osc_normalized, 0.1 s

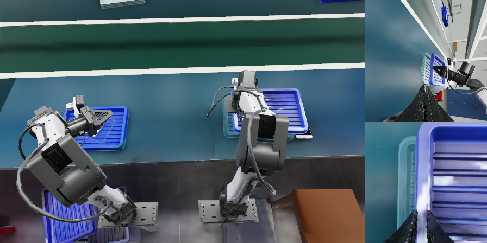R 405 -257 81, 42 -8 -90, -9 -99 5, 13. L 314 236 208, 61 -74 -29, -1 -37 93, 0. Camera -100 -16 846, 50 -1 -86, -3 -100 -1

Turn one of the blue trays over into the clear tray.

[0.001, 0.013, -0.025, 0.003, -0.004, -0.003, 1.00, 0.000, 0.000, 0.000, 0.003, -0.004, 0.000, 1.00]
